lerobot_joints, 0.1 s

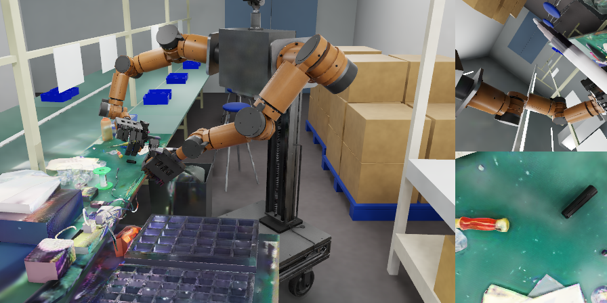R joints 132 -30 -19 65 -128 -76 0, 474 -391 70, 10 8 -99, -80 -59 -13, 38, tips -97 -77 146, -97 -117 153, -71 -131 148, -38 -91 42, -19 -109 34. L joints -130 -98 -49 40 -26 -20 72, 495 -152 152, -43 -84 34, -2 -37 -93, 10, tips -97 82 140, -85 100 142, -54 104 132, -37 91 42, -18 109 35. Torso joints 625. Base. Camera 1278 1385 766, -58 -74 -34, -79 62 0
{"right_j1.pos": 132.0, "right_j2.pos": -30.0, "right_j3.pos": -19.3, "right_j4.pos": 64.8, "right_j5.pos": -128.1, "right_j6.pos": -76.1, "right_j7.pos": 0.0, "right_grip.pos": 26, "right_thumb_x.pos": -97.2, "right_thumb_y.pos": -77.2, "right_thumb_z.pos": 146.0, "right_index_x.pos": -96.7, "right_index_y.pos": -116.8, "right_index_z.pos": 152.8, "right_middle_x.pos": -70.9, "right_middle_y.pos": -130.9, "right_middle_z.pos": 148.1, "right_ring_x.pos": -37.9, "right_ring_y.pos": -90.8, "right_ring_z.pos": 41.8, "right_little_x.pos": -19.2, "right_little_y.pos": -109.3, "right_little_z.pos": 34.3, "left_j1.pos": -129.8, "left_j2.pos": -98.0, "left_j3.pos": -49.4, "left_j4.pos": 40.2, "left_j5.pos": -25.7, "left_j6.pos": -20.4, "left_j7.pos": 71.9, "left_grip.pos": 7, "left_thumb_x.pos": -96.9, "left_thumb_y.pos": 82.4, "left_thumb_z.pos": 140.1, "left_index_x.pos": -85.4, "left_index_y.pos": 100.1, "left_index_z.pos": 142.1, "left_middle_x.pos": -54.2, "left_middle_y.pos": 103.7, "left_middle_z.pos": 132.4, "left_ring_x.pos": -37.1, "left_ring_y.pos": 90.6, "left_ring_z.pos": 42.1, "left_little_x.pos": -18.4, "left_little_y.pos": 109.2, "left_little_z.pos": 35.0, "t1.pos": 624.9, "forward.pos": 0.0, "left.pos": 0.0, "turn_left.pos": 0.0}

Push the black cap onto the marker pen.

{"right_j1.pos": 131.8, "right_j2.pos": -29.5, "right_j3.pos": -19.2, "right_j4.pos": 65.2, "right_j5.pos": -128.0, "right_j6.pos": -75.6, "right_j7.pos": -0.1, "right_grip.pos": 25, "right_thumb_x.pos": -96.8, "right_thumb_y.pos": -77.3, "right_thumb_z.pos": 145.9, "right_index_x.pos": -96.6, "right_index_y.pos": -116.6, "right_index_z.pos": 152.8, "right_middle_x.pos": -71.3, "right_middle_y.pos": -131.5, "right_middle_z.pos": 148.2, "right_ring_x.pos": -37.9, "right_ring_y.pos": -90.8, "right_ring_z.pos": 41.9, "right_little_x.pos": -19.2, "right_little_y.pos": -109.3, "right_little_z.pos": 34.4, "left_j1.pos": -129.8, "left_j2.pos": -98.0, "left_j3.pos": -49.4, "left_j4.pos": 40.2, "left_j5.pos": -25.7, "left_j6.pos": -20.4, "left_j7.pos": 71.9, "left_grip.pos": 6, "left_thumb_x.pos": -97.1, "left_thumb_y.pos": 82.2, "left_thumb_z.pos": 140.4, "left_index_x.pos": -85.5, "left_index_y.pos": 100.2, "left_index_z.pos": 142.2, "left_middle_x.pos": -54.2, "left_middle_y.pos": 103.6, "left_middle_z.pos": 132.1, "left_ring_x.pos": -37.2, "left_ring_y.pos": 90.8, "left_ring_z.pos": 42.0, "left_little_x.pos": -18.7, "left_little_y.pos": 109.4, "left_little_z.pos": 34.5, "t1.pos": 624.9, "forward.pos": 0.0, "left.pos": -0.1, "turn_left.pos": -0.1}
